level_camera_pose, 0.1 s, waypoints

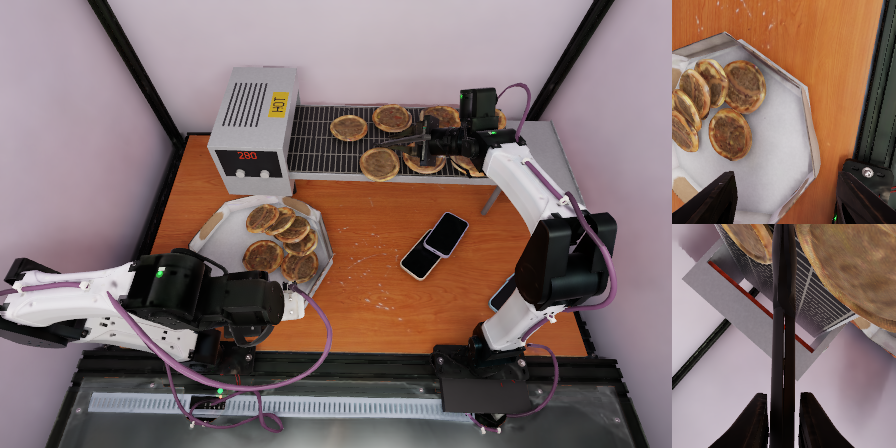R 121 568 559, -85 38 38, -5 65 -76, 14. L -137 612 209, 25 90 36, 9 35 -93, 50. Camera 851, -1 85 52, 100 2 0
R530642390415538538495565424014 L466653302525590536509535407050

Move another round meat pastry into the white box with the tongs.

R529644383416541536495560420000 L471646305531585543531534411050
